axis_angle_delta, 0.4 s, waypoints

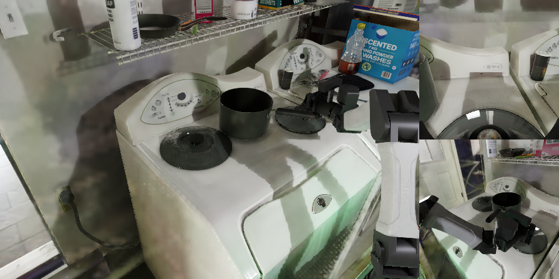R 517 -330 47, 99 -4 -9, -4 -100 0, 51. Camera -25 518 583, 64 -50 -58, -61 -79 0

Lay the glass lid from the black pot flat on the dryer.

position: -0.1 0.0 -0.4; rotation: 0.57 0.82 -0.02 1.3; gripper: 7.2
